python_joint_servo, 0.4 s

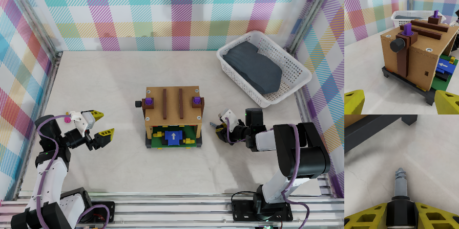R joints 4 95 25 21 -32 -31, 319 -196 17, 52 56 -65, 74 -67 1, 23. L joints 18 54 23 0 68 31, 259 225 190, 59 -79 -20, -80 -60 -1, 69. Camera -159 -6 967, 50 1 -87, -1 -100 -1
right.servo_j([0.071, 1.657, 0.441, 0.365, -0.556, -0.536])
right.gripper.move(0.023)
left.servo_j([0.310, 0.946, 0.393, -0.004, 1.190, 0.542])
left.gripper.move(0.069)

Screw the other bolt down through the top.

right.servo_j([0.055, 1.497, 0.466, 0.224, -0.591, -0.589])
right.gripper.move(0.000)
